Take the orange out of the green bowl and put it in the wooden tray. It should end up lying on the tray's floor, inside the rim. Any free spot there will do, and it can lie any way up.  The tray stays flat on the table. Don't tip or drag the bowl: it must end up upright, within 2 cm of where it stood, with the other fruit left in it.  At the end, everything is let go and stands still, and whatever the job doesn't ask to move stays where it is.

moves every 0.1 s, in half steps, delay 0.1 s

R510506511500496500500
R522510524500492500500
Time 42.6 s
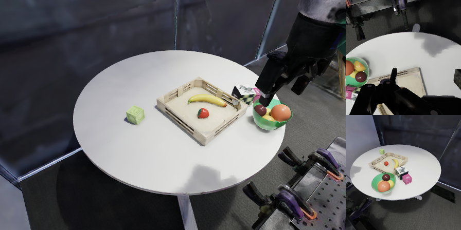C544 R557567328500600505409502459088e650476252

R543522548500482500500
R562532569500476500500
R581546594500468500500
R595554608500462500500
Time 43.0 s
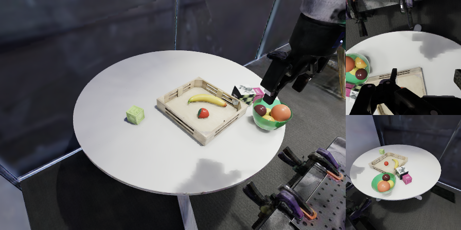C544 R562569334500600504412501452088e650475253

R602562616499458498500
R605564617499454498500
R602568616499454498500
R600570615499454498500
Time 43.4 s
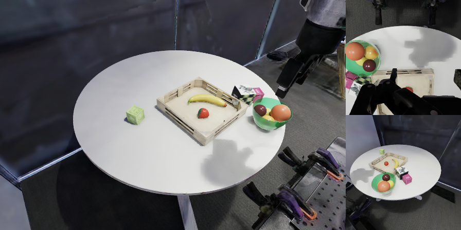C544 R577577350499600503424501435088e648473259

R599572613499454498500
R599576613499454498500
R597580613499454498500
R596580616500454496500
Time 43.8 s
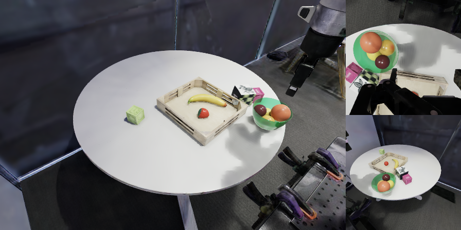C544 R591587366498600501440500420088e643470270

R592588615500454496500
R591594614500454496500
R580600601500456494500
R567602588499460496500
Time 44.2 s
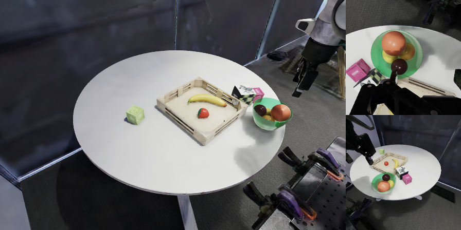C544 R605600380498600501459500409088e637468286

R544594567499466496500
R528584554499472498500
R516564537499480498500
R507548525500484500500
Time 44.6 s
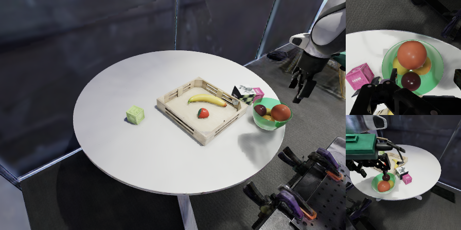C544 R612613389500600499474499403088e628470301

R502526518501490502500
R499510513503494503500
R498500511
R497496510
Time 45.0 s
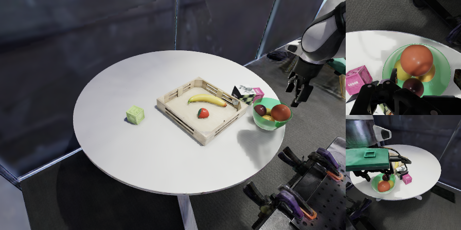C544 R613618390501600498479499402088e624472307

R496496508
R496496506
R498496505
R499498503
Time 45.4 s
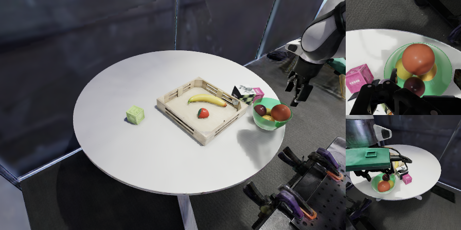C544 R613618391500600499479500402088e624472307

hold
hold
hold
hold
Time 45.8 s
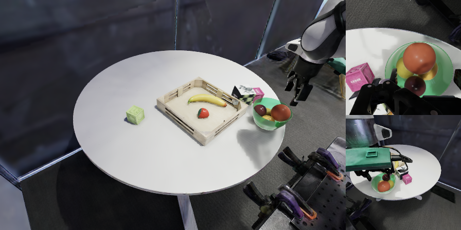C544 R613618392500600500480500402088e624472308

R496524506500502500495
R490548512500502500495
R492574512
R493588509
R497578510
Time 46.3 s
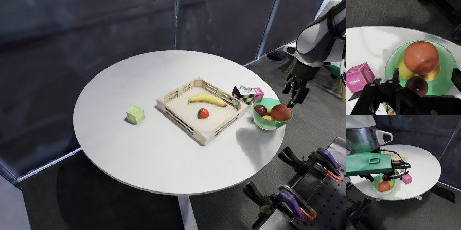C544 R612622392498600501478500402083e622474311

R501570508
R503558509
R503548508
R502542506
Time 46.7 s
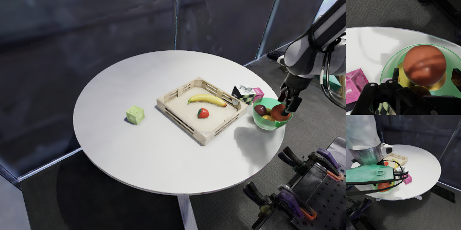C544 R611632392499600500479500402083e616478318

R500536506
R500532504
R499530503
R500528500
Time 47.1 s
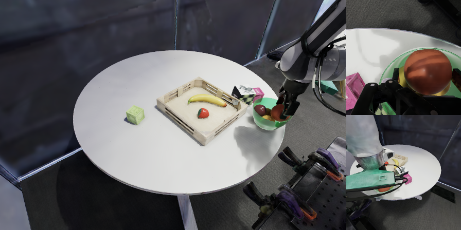C544 R612636392500600500479500402083e615480322

R499528498
R499524498
R498518501
R499512503
